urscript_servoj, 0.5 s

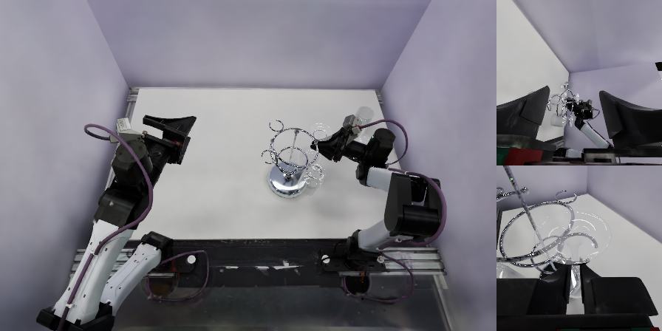R joints -9 85 32 50 -74 -3, 337 -191 191, 42 91 -2, 91 -42 -1, 14. L joints -21 35 52 -22 -6 -76, 245 198 375, 96 -25 -9, 2 -28 96, 86. Camera -203 58 957, 51 -3 -86, -1 -100 3
servoj([-0.1562, 1.4878, 0.5621, 0.8807, -1.2864, -0.0481]) # right
rq_move(215) # right
servoj([-0.3699, 0.6075, 0.8990, -0.3768, -0.1085, -1.3219]) # left
rq_move(2) # left

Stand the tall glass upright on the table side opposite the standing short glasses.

servoj([-0.2302, 1.5192, 0.6031, 0.8981, -1.3004, -0.0410]) # right
rq_move(255) # right
rq_move(1) # left
